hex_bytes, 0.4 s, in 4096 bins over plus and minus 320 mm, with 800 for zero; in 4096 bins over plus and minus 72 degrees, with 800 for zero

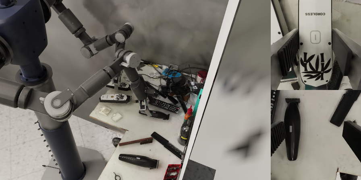R 79 928 756, 40 91 -9, -23 1 -97, 73. L -103 997 990, -10 99 2, 23 0 97, 40. Camera 1057, 0 72 69, 100 0 0

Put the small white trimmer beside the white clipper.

8008008008008008000007DE8048C47FF80280098A
